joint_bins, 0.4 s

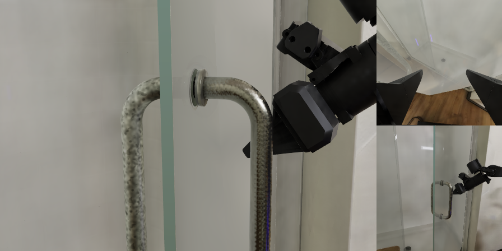R joints 1 70 75 -43 -1 1, 356 8 291, 79 3 -61, 2 -100 -2, 86. Camera 205 498 422, 44 -87 -22, -89 -45 0

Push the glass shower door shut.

118 112 95 172 115 119 79
